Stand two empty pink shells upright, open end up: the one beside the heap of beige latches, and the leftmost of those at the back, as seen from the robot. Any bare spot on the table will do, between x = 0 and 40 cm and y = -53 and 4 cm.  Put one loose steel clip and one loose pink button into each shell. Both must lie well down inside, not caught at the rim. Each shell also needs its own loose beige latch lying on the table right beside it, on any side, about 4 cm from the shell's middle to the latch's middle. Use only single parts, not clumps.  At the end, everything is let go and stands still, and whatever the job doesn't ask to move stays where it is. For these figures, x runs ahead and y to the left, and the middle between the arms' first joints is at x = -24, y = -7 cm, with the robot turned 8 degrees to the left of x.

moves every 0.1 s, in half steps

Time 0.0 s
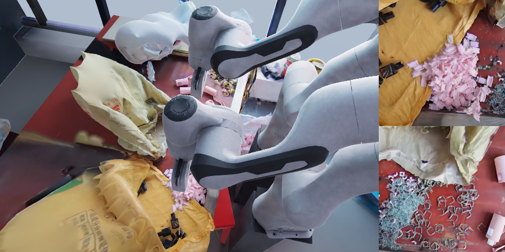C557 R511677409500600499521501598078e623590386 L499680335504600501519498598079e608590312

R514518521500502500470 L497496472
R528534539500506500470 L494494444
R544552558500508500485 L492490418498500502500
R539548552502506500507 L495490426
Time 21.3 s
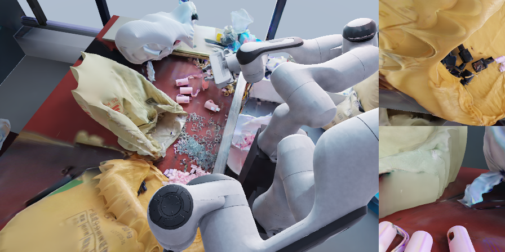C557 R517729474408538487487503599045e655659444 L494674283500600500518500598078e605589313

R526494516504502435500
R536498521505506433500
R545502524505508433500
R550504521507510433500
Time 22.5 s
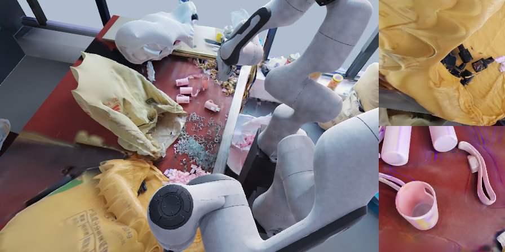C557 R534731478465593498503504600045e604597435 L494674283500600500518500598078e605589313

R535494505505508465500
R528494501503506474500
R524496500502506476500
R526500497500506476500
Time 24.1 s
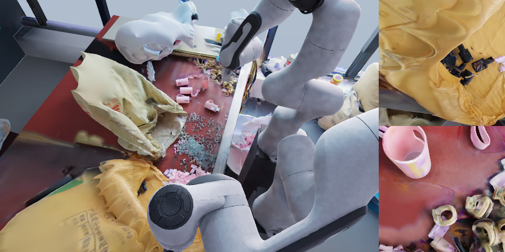C557 R542731478489599501510500599045e587590424 L494674283500600500518500598078e605589313

hold
hold
hold
hold
R488522497499488490474
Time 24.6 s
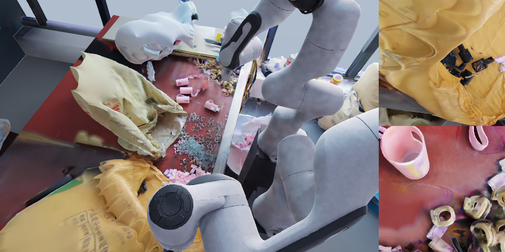C557 R542731479490600502509499600039e587590424 L494674283500600500518500598078e605589313

R474542497500476480474
R461558496500470476486
R453564497498472478508
R460560500494478484500
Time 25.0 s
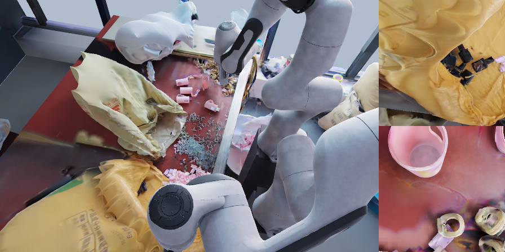C557 R538736478503600503495497600019e583593429 L494674283500600500518500598078e605589313

R468556503495484486500
R476550504495488490500
R480546504497490492500
R484538502496492496500
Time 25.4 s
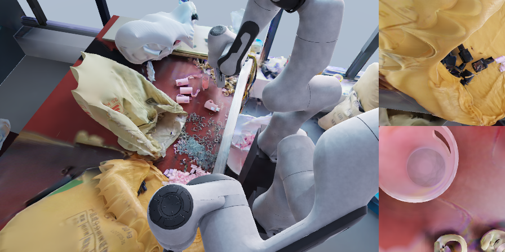C557 R535741478509600503488498599018e579597434 L494674283500600500518500598078e605589313

R488534499496494496500
R490534499496496498500
R490532497
R490532497
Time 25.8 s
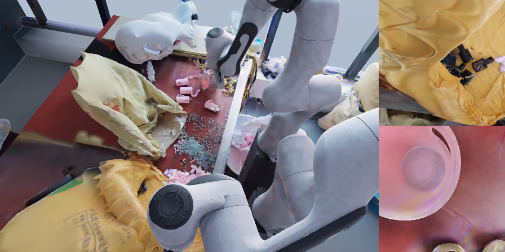C557 R535744479511599503486498599018e578598437 L494674283500600500518500598078e605589313

R491534495
R491530495
R491526495
R491520495
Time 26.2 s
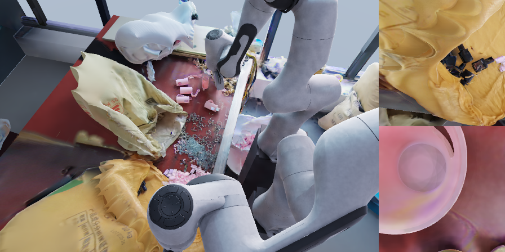C557 R535746479512599503486499599018e577600438 L494674283500600500518500598078e605589313

R489516495
R491516495
R491514495
R492512497
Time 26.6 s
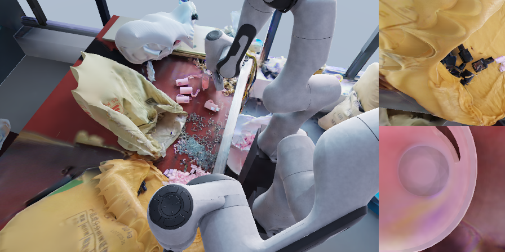C557 R534747478512599502486500599018e576601439 L494674283500600500518500598078e605589313

R494506499
R496502500
hold
hold
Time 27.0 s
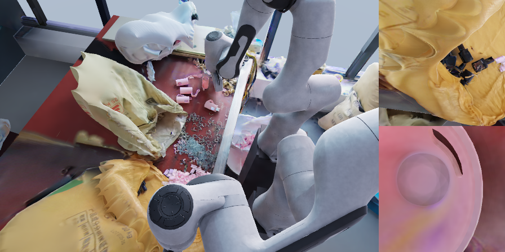C557 R533748478510599501486500599018e576602440 L494674283500600500518500598078e605589313

hold
R502498500
R504498500
R504498500
R502498500
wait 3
R502498498500500500483
R502498498500500500483
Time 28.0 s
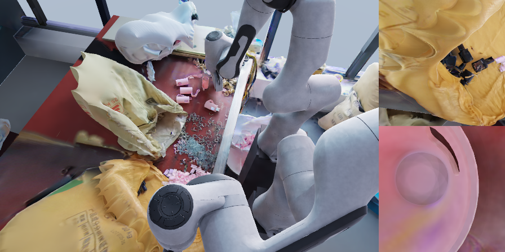C557 R533748478510599501486500599003e576601440 L494674283500600500518500598078e605589313

hold
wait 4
R502486498
R500476496500502502498
R495476488499508512498
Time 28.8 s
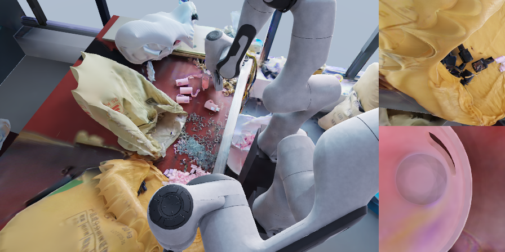C557 R533747478509600502486499599003e577601440 L494674283500600500518500598078e605589313

R492478479498514520498
R489486469497522530498
R488492465495524533498
R491496473496520524498
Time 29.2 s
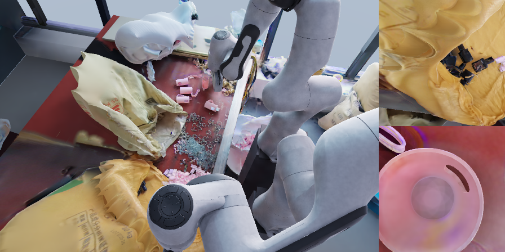C557 R531745475495600502494498600003e580600439 L494674283500600500518500598078e605589313

R491498475496520522498
R488502479496518520498
R488502483496516519498
R490508485495514515498
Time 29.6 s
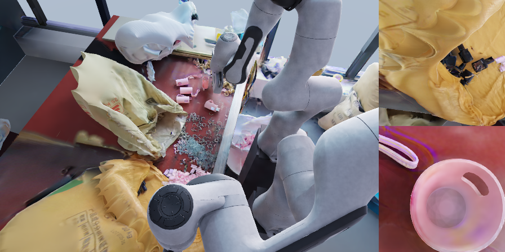C557 R530744472486599502501498600003e581600440 L494674283500600500518500598078e605589313

R491514489495512513498
R491522493497510510498
R496528496497508506498
R496526498496506502498
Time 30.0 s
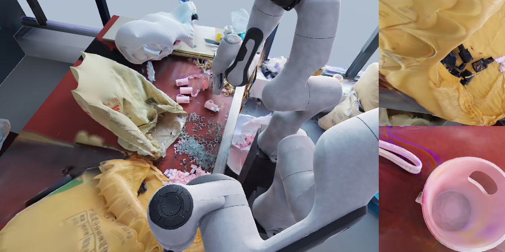C557 R530745471481598502505498600003e581601441 L494674283500600500518500598078e605589313

R494522499
R492516501
R492512503
R492512505
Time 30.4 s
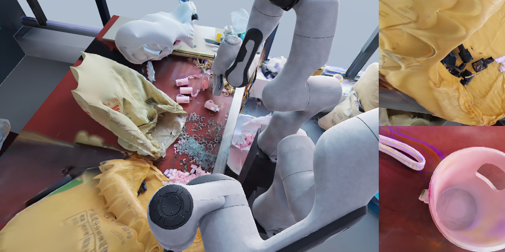C557 R530746470481598502505499600003e580602442 L494674283500600500518500598078e605589313

R492512505
R492512505
R492510505
R494506505
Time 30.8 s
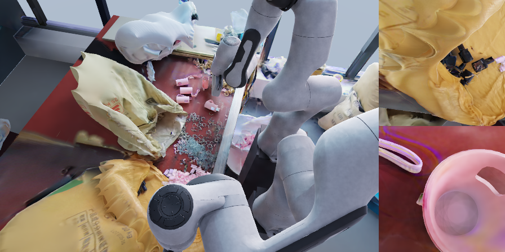C557 R529747471481598501507500600003e579602442 L494674283500600500518500598078e605589313

R498504504
hold
hold
hold
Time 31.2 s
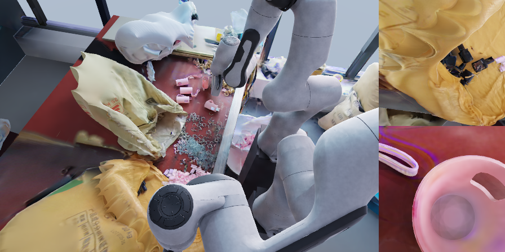C557 R529748471481598501507500600003e579603443 L494674283500600500518500598078e605589313

hold
hold
hold
R502502500500500500514
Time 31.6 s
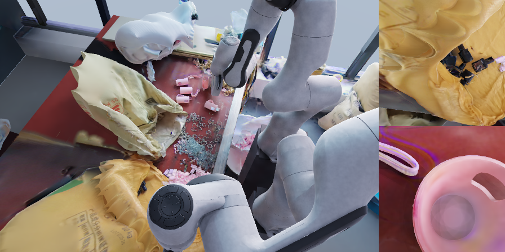C557 R529748471481598501506500600003e579603443 L494674283500600500518500598078e605589313

R502502500500500500510
R502502500500500500509
hold
R496496498
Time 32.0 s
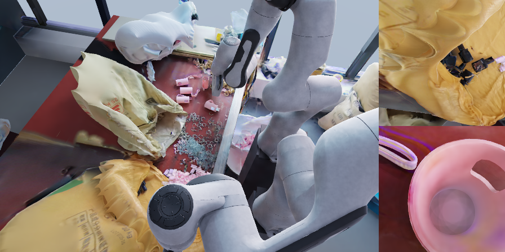C557 R530748471481598501506500600010e579603443 L494674283500600500518500598078e605589313

R496496498
R496496498
R500476500
R504456500
R515440490502504500500
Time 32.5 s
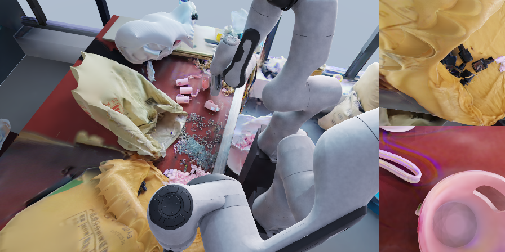C557 R527746471479598501506500600010e580602442 L494674283500600500518500598078e605589313

R534428481504508496500
R537434452505508493500
R533440426506506495500
R509456409504502500500
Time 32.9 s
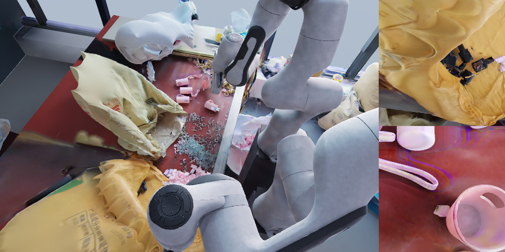C557 R528739466477597502508500600010e584597436 L494674283500600500518500598078e605589313

R486464405505500506500
R480474418503498508500
R461482430501496512500
R446486443502494516500
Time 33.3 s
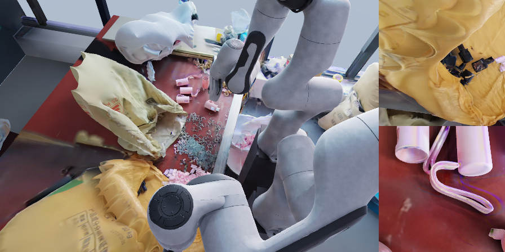C557 R524737455473596502505499600010e582595431 L494674283500600500518500598078e605589313

R441488454502494518500
R442494468500492516500
R450500481497494514500
R457502494497494512500
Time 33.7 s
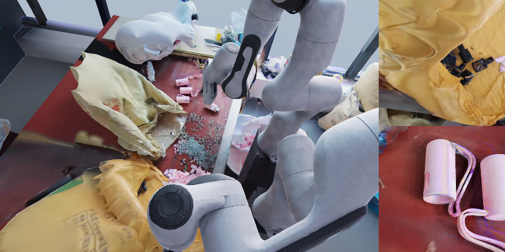C557 R514735450464593502501499600010e578596432 L494674283500600500518500598078e605589313

R460502502497496512500
R464502502497494510500
R468502499497494508500
R472502497499494508500e492514519
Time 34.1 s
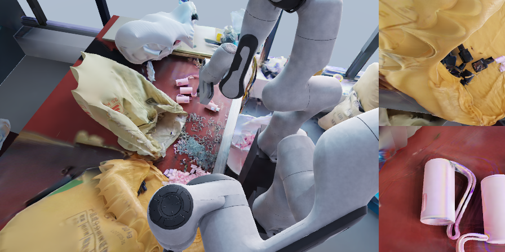C557 R510735450460592500499500600010e577598436 L494674283500600500518500598078e605589313

R474500499499494508500e492512517
R474500499499494508500
R478498498499496506500
R484498498
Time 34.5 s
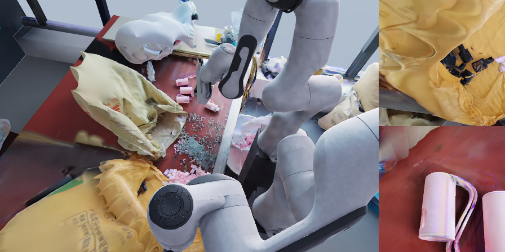C557 R507735450457590499496499600010e576600437 L494674283500600500518500598078e605589313

R490498497
R494498497
R496498496
R496498496
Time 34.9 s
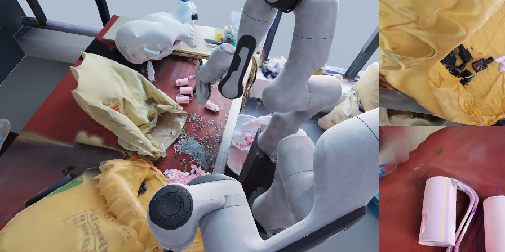C557 R506735450457590499496499600010e575600438 L494674283500600500518500598078e605589313

R498498498
hold
hold
hold
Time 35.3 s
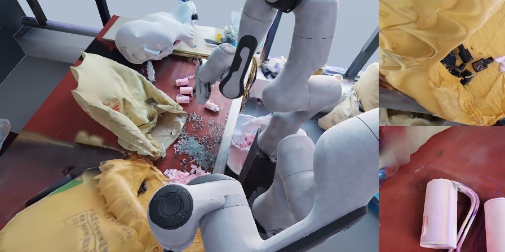C557 R506735450456590499496500600010e575600438 L494674283500600500518500598078e605589313

hold
R490514499500500500534
R480526498500502500534
R470538497500502500520
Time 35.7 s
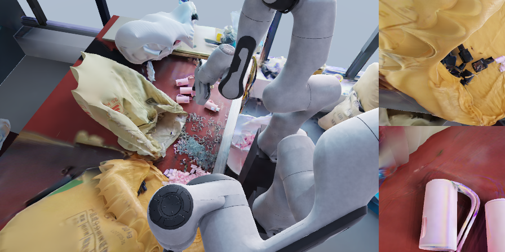C557 R505737450456590499497500600046e573601439 L494674283500600500518500598078e605589313

R464544498
R470536499
R476534502
R480532506502500500500
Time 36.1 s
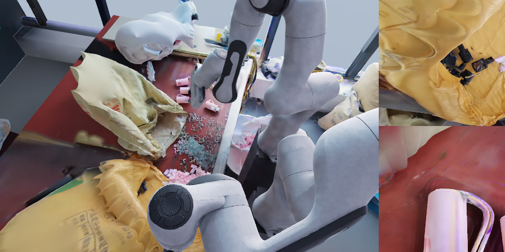C557 R500741449456590498498501600042e566605441 L494674283500600500518500598078e605589313

R485530508
R486524505
R488522505
R490520505
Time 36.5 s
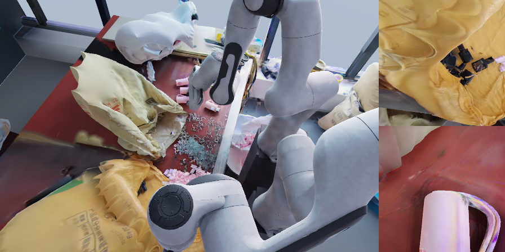C557 R498744449456590498498501600042e563608442 L494674283500600500518500598078e605589313

R490522505
R490522505
R492520505
R494514505
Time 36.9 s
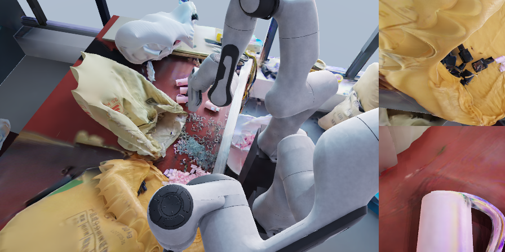C557 R497747449456590498498501600042e561610443 L494674283500600500518500598078e605589313

R496508504
R498504504
R500502504
hold
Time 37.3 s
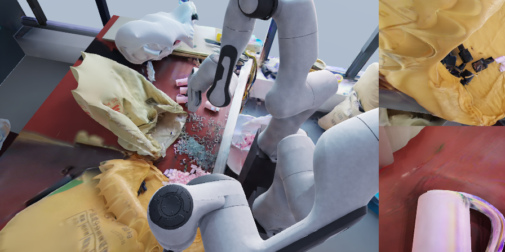C557 R497748449456590499498500600042e560611444 L494674283500600500518500598078e605589313

hold
hold
hold
hold
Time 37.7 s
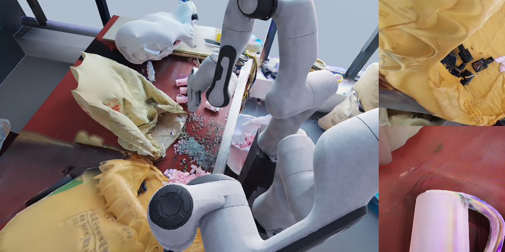C557 R496748450456590499497500600042e560611443 L494674283500600500518500598078e605589313

hold
R502500498500502500480
R502500498500502500480
R502500498500500500491
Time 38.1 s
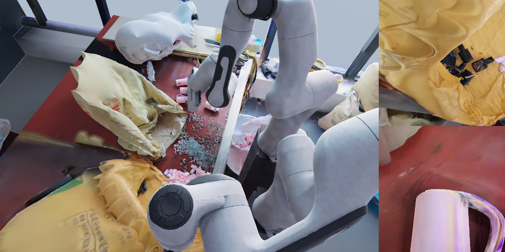C557 R496748449456590500498500600031e559611443 L494674283500600500518500598078e605589313

R502500498500500500493
R502500500500500500493
R502500500500500500493
R508480499500500498490
R512462501502498496490
R528452503504494483490
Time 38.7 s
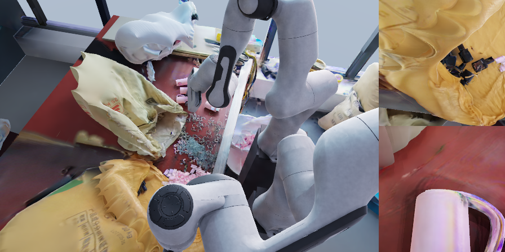C557 R497747449456590499498499600031e560610442 L494674283500600500518500598078e605589313

R545446508509492473490
R561446512514488460490
R570446513520484454490
R571448511521484450490
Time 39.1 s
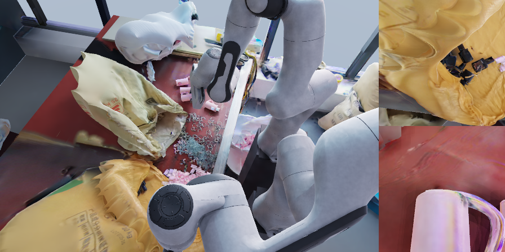C557 R504743451472596502491495599031e562601432 L494674283500600500518500598078e605589313

R571448509523484447490
R567448507521484450490
R565448508521484452490
R565450506519484452490
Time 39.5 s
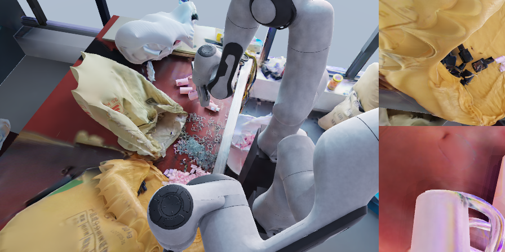C557 R513739452496599510478489597031e562594417 L494674283500600500518500598078e605589313

R567454509521486452490
R565458512521488452490
R562460516523488451490
R558462518523488451490
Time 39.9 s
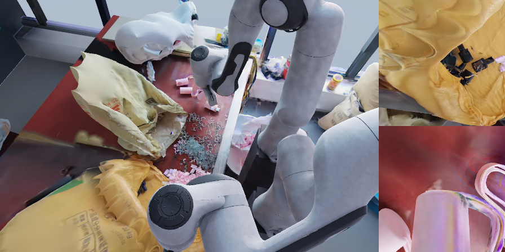C557 R523735451518597518466489594031e566590411 L494674283500600500518500598078e605589313

R553464523525486453490
R549468525527486453490
R547472525527486453490
R545478526529484453490
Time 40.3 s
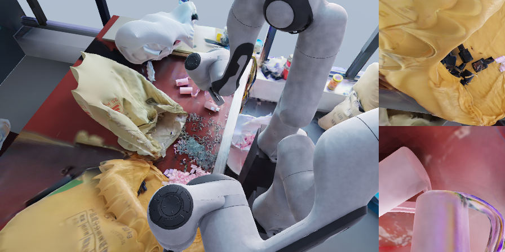C557 R531733452538588528456491589031e566590408 L494674283500600500518500598078e605589313

R541482524529484453490
R537490524529482453490
R531496525529482453490
R527502525529482453490
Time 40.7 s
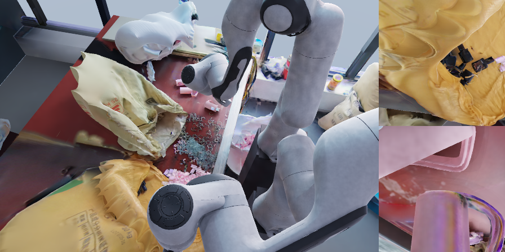C557 R538733452554575539446496584031e563591407 L494674283500600500518500598078e605589313

R522506524529480453490
R517508524528482457490
R510508523526482463490
R501502526524488476490
